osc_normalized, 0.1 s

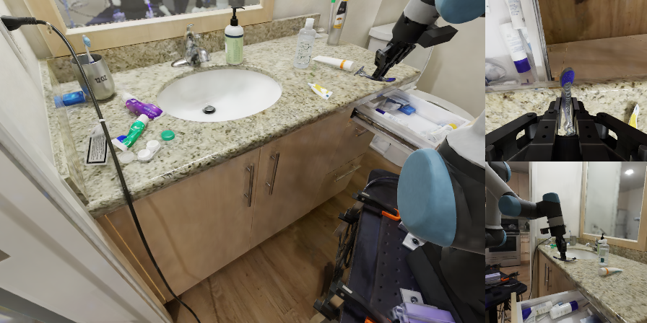R 539 4 85, 22 6 -97, -45 89 -5, 12. Camera -130 425 377, 70 -3 -71, -1 -100 3

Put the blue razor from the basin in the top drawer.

[0.016, -0.174, -0.003, -0.015, 0.004, 0.043, 1.00]
